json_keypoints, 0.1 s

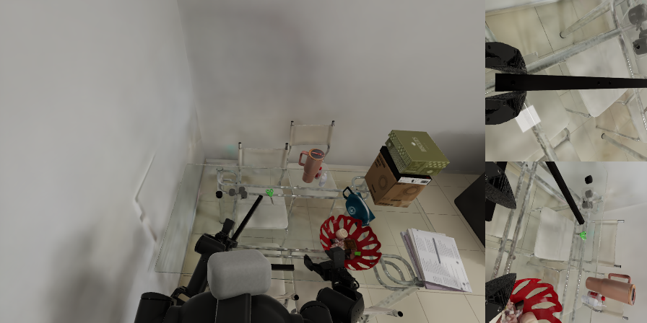R 379 -341 222, 79 21 -58, 26 -96 0, 92. L 506 59 23, 50 -26 -82, -44 -90 1, 25. Camera -119 -22 1303, 70 3 -71, 6 -100 1
{"right": {"points": [284.6, -366.2, 290.6, 364.7, -286.4, 221.5, 394.1, -394.9, 221.7]}, "left": {"points": [445.0, 90.3, 122.1, 495.6, 38.8, 23.7, 515.6, 79.3, 23.1]}}

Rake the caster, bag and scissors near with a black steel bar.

{"left": {"points": [479.0, 76.1, 126.9, 538.4, 40.0, 28.6, 546.2, 58.4, 28.5]}}
